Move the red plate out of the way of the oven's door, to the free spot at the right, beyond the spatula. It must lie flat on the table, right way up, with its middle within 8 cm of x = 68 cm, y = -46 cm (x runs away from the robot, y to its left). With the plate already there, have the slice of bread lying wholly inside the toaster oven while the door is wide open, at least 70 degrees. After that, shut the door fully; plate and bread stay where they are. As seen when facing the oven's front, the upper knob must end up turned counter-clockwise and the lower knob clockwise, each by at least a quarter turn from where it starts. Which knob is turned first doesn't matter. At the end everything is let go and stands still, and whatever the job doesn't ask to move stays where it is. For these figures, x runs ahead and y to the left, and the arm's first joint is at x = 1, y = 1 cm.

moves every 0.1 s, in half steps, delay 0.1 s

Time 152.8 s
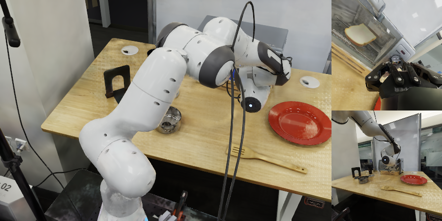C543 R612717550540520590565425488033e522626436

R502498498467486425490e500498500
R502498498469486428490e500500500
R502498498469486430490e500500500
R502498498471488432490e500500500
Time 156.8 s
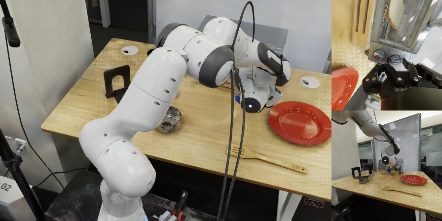C543 R612718549540519590481406529051e522625436

R464466419
R467462429
R467454429
R464452437
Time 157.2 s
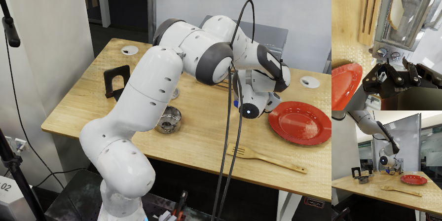C543 R609717541540519589481406529051e520621433

R464456441
R468460448
R471464456
R475468462
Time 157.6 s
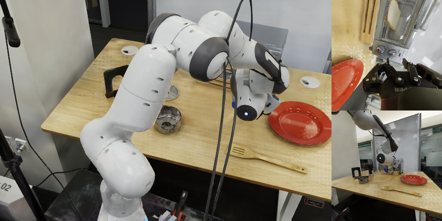C543 R606713534541519589482406529051e517615429

R478472468
R480474472
R482476475
R484476475
